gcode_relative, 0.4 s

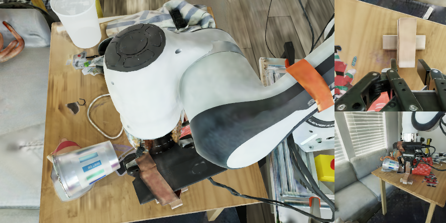R 428 249 61, -9 15 -99, 90 44 -2, 36. Camera 414 391 625, 3 -45 -89, -100 -6 0

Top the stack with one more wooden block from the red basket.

G91 G1 X0.2 Y-49.5 Z49.2 A-3.5 B-2.7 C2.1 S23.5
